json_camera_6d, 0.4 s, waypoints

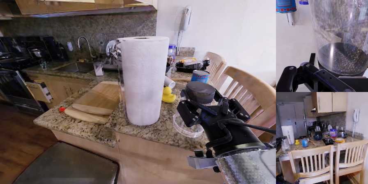R 175 -4 304, -7 -71 70, -100 4 -5, 88. Camera 303, -2 -85 -53
{"arm": {"position": [0.175, -0.004, 0.304], "rotation": [-0.006, 0.704, 0.710, -0.998, 0.044, -0.052], "gripper": 0.088}}

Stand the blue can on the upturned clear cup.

{"arm": {"position": [0.179, -0.046, 0.263], "rotation": [-0.022, 0.749, 0.662, -0.999, 0.007, -0.040], "gripper": 0.088}}
